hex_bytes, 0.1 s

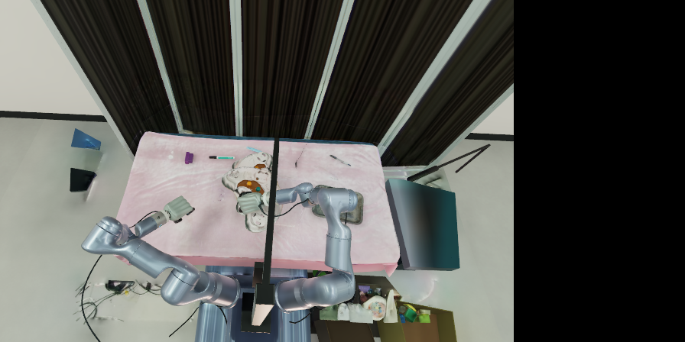R 5 1161 531, 14 92 37, -89 28 -36, 82, tips -26 75 136, -36 147 140, -40 79 98, -50 82 79, -68 78 74. L -294 1228 484, 0 100 0, 74 0 68, 26, tips -10 92 115, 6 118 140, 15 78 86, 28 81 72, 46 79 68. Camera 1382, 2 86 51, 100 -3 0

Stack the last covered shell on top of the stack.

74A7D682482581B87D64B800800800800800800800800800800800800800800800800800800800800800B56800800800800800800800800800800800800800800800
